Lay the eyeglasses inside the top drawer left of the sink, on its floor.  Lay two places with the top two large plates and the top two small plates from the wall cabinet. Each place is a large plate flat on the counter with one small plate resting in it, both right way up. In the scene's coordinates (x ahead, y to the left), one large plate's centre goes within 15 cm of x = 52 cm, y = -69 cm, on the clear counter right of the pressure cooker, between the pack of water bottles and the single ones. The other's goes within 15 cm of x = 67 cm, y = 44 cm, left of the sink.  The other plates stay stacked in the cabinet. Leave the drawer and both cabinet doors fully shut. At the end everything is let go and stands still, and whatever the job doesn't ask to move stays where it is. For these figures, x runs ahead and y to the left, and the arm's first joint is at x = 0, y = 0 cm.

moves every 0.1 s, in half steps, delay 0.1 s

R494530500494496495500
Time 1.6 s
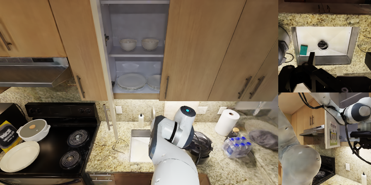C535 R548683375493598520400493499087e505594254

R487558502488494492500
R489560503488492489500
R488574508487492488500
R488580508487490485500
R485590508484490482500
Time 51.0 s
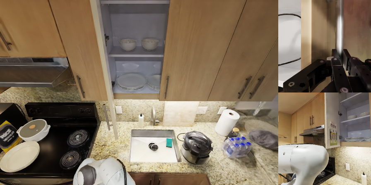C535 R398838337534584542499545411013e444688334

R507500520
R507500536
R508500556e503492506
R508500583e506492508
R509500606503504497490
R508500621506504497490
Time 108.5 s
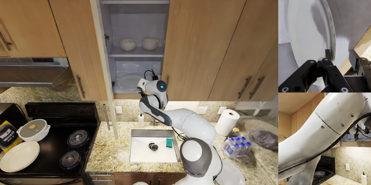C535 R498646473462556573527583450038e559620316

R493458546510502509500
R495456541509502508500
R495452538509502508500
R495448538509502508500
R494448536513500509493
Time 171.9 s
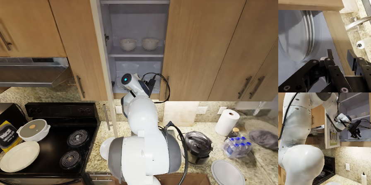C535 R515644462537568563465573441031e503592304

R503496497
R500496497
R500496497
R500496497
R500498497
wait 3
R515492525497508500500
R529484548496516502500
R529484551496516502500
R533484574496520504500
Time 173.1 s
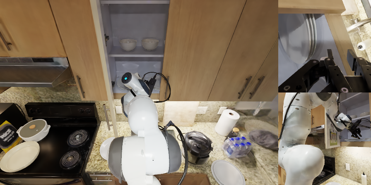C535 R518642464540568561464573442031e503593307

R535488589495524506500
R526492578495520506500
R528498579497514506500
R530506577497508506500
R536510571497506506500
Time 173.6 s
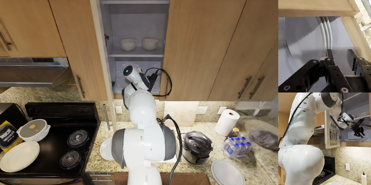C535 R523640473544569557458572445031e503597317

R540512566497504503500
R534516558
R526522548
R517526540
R513526533
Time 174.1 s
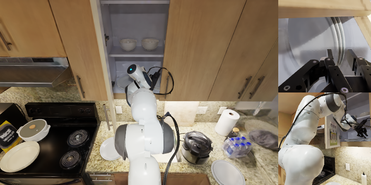C535 R529642481545569556457572445031e504601325

R510526528
R507526525
R507526522
R505528521
R505530521
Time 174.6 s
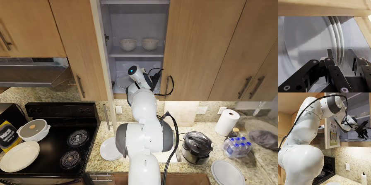C535 R529646482546570555457571444031e504602327

R505532518
R505526515
R505524513
R503528508
R499528504
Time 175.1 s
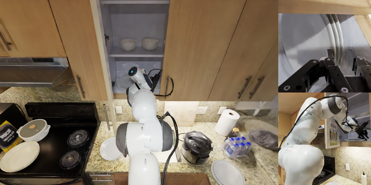C535 R529648483545570555458571444031e504603328

R496526499
R493526493
R493526493
R493526493499504504500
R494526492499504504500
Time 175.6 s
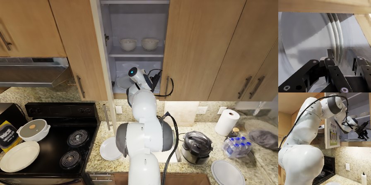C535 R529648483545570556458572444031e504603328

R495526493499504504500
R495526493499504504500
R495526493499504504500
R495524493499504504500
R497520494
R497520494
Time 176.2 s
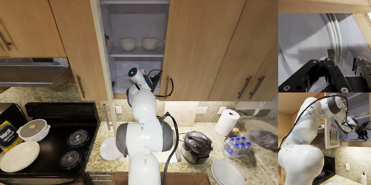C535 R529648483545570556457572445031e504603327

R497520494
R497520494
R497520494
R497520494
R497520494
R497520494
R497520494
R497520494
R498506496
R500490500
R495484493505502494500
R491478486515502487500
R490474488522502482500
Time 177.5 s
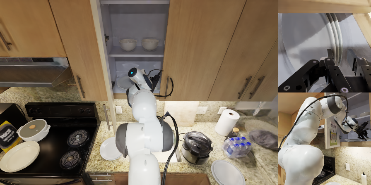C535 R529648483546568557458573447031e504602327

R493470490526500480500
R501468493523500483500
R508468497522500485500
R513470501517500491500
R513472504510500495500
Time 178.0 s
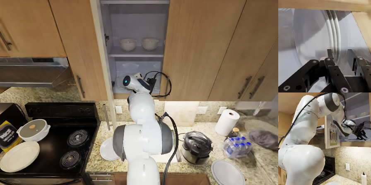C535 R527647482553554565467584457031e503600323

R516472512507500498500
R518470519
R521470525
R522472529
R520472532
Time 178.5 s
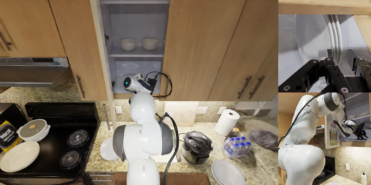C535 R529646481554553565467585458031e503600323

R519472536
R516472536
R514472535
R513466533
R513462533
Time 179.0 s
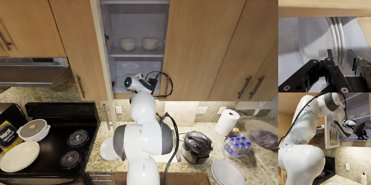C535 R530646482554553565467585459031e503600323

R513458531507498495500
R511458529507498493500
R513460528509498490491
R513460528512498490491
R511460526512498490489
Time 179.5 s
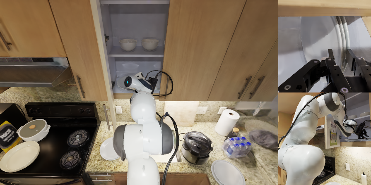C535 R530644483554551567468586460025e503600323

R510462525514500491500
R507466522510500493500
R508468521508500494500
R508468521507500495500
R509468519507500495500
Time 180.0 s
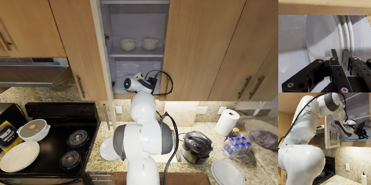C535 R530643484556547568471588463017e503600323

R509468519507500495500
R509468519507500495500
R508470518506500497500
R504480517
R499492513
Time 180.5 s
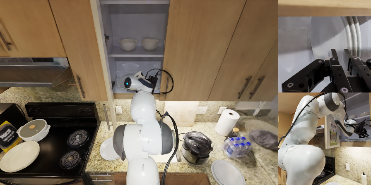C535 R532639485556544570472590465017e503600324

R498502509
R499506504
R500504500
hold
hold
